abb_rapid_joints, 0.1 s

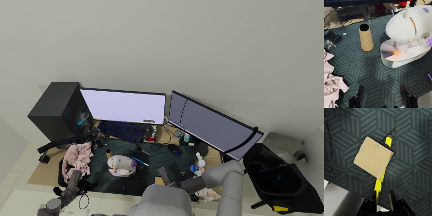R joints 86 23 -120 -127 136 4 -71, 255 -30 47, 28 9 -96, 46 -88 5, 25. L joints 58 24 -57 -119 -26 21 -56, 257 445 125, 75 -31 -59, -37 -93 1, 70. Camera -45 16 1168, 68 3 -73, 8 -100 3
T_ROB_R: MoveAbsJ [85.7,22.9,-119.7,-126.6,136.5,4.2,-70.8], vmax, fine, tool0;
T_ROB_R: g_MoveTo 24.8;
T_ROB_L: MoveAbsJ [57.7,23.9,-56.7,-118.9,-25.9,21.5,-55.7], vmax, fine, tool0;
T_ROB_L: g_MoveTo 70.2;

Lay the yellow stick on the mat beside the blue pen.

T_ROB_R: MoveAbsJ [81.6,22.0,-119.2,-129.2,134.7,-7.8,-76.0], vmax, fine, tool0;
T_ROB_R: g_MoveTo 25.6;
